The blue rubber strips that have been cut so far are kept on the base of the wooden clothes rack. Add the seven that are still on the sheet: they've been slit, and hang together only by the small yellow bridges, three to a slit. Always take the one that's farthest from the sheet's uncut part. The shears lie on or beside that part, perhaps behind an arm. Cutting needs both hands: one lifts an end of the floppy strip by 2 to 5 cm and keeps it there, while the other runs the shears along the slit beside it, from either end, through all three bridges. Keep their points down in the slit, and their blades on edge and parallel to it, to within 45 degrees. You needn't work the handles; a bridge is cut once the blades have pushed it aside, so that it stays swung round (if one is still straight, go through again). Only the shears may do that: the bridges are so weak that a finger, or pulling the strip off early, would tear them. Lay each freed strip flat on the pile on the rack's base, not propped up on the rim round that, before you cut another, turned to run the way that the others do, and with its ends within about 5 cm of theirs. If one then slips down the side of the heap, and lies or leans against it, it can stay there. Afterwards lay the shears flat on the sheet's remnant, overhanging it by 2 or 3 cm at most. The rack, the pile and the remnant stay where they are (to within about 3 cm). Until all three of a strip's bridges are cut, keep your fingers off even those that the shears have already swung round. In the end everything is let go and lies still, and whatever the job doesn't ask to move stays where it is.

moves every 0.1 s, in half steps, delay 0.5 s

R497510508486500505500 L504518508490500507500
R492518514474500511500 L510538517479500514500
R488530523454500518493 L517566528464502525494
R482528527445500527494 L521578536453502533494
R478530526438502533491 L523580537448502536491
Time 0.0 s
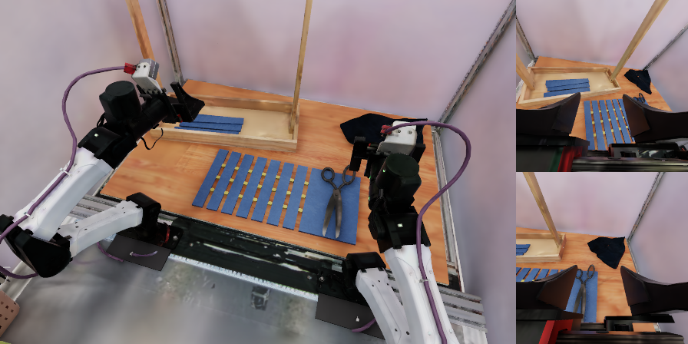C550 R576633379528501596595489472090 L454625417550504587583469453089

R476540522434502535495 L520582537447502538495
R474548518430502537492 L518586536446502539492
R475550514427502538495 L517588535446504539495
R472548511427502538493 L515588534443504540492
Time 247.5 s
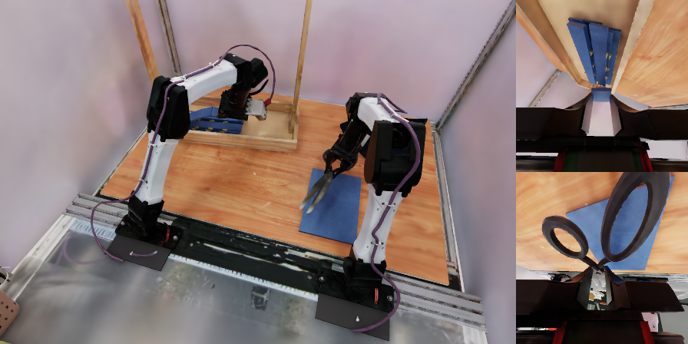C550 R557685399481598498581515443025 L469673460478591536486533407036

R519502492497498488490 L509546512484506498490
R511500496498498493490 L502530501489506502490
R507500498 L498514496492504504490
L497506498495502504490
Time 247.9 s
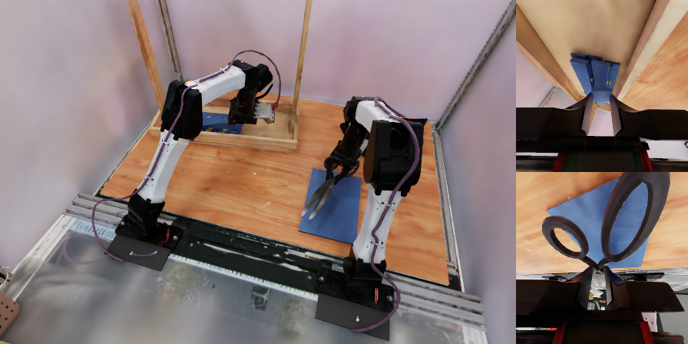C550 R558687395486599490581506442025 L477685465486595527487526404036

L496506499496502505490
L496510499496502505490
L496512499496502505490
L496510499498502506490
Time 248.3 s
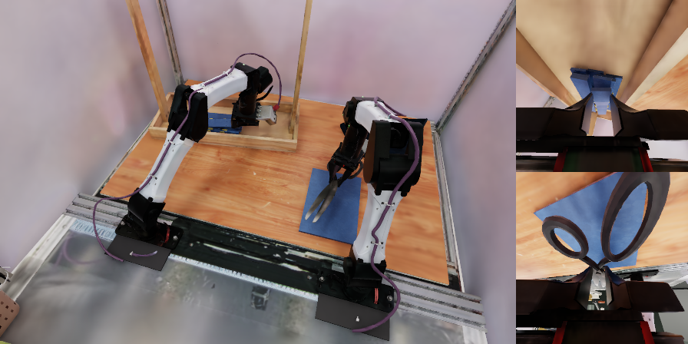C550 R561688393492599488582500442025 L479692467490597521487520403036

L496504499
L496498502
L496494502
L498494503
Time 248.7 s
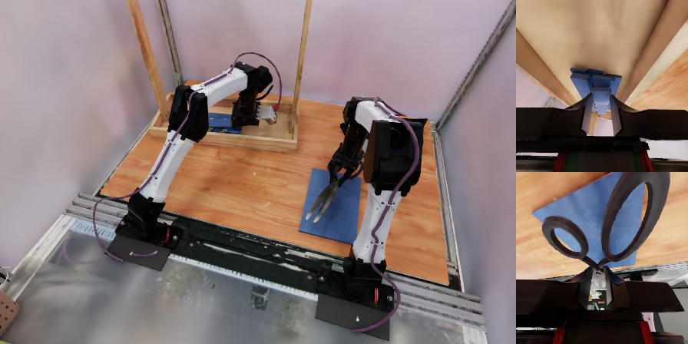C550 R561688393492599487582499443025 L479691467490597520486519403036

L498496503
hold
hold
hold
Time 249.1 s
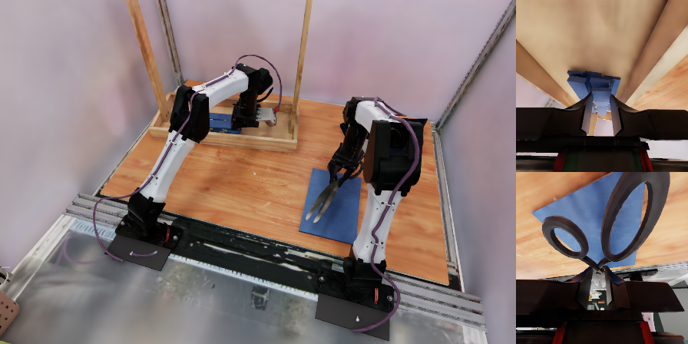C550 R561688393492599487582499443025 L479693467489598519485517403036

L500500500500500500514
L502500501500500500509
L502500501500500500508
hold
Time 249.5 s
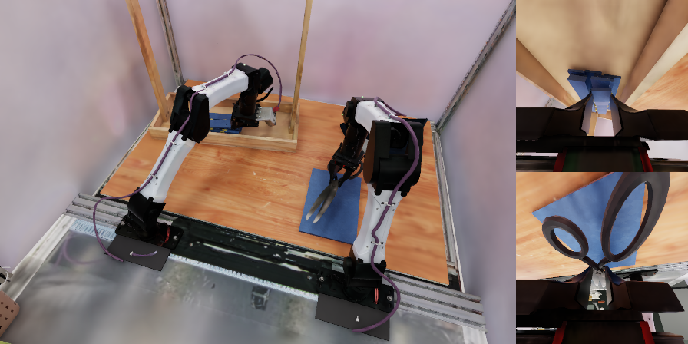C550 R561688393492599487582499443025 L479692467488597519485518403036

L501506496
L499508494
L499508494
L500480487
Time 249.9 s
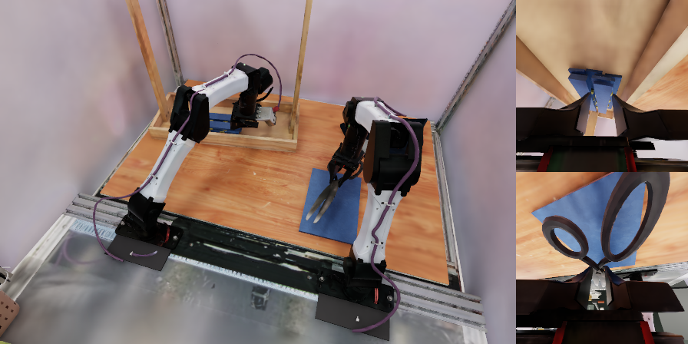C550 R561688393492599487582499443025 L479692468488597520485519403045

L498454479
R500518503 L495414459
R499536502 L498378446
R500554503 L490370416
R500568500 L489360387504498495500
